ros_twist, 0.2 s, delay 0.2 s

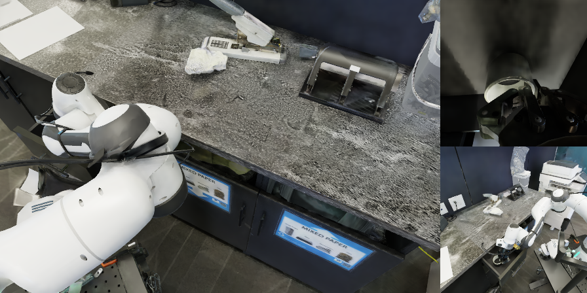R 143 626 -115, -26 39 -88, -86 -50 3, 11. Camera 284 -221 757, 27 51 -81, 88 -47 0

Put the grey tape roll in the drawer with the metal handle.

twist: {linear: {x: 0.001, y: -0.001, z: -0.001}, angular: {x: -0.02, y: -0.02, z: 0.00}}
gripper: {position: 0.000}
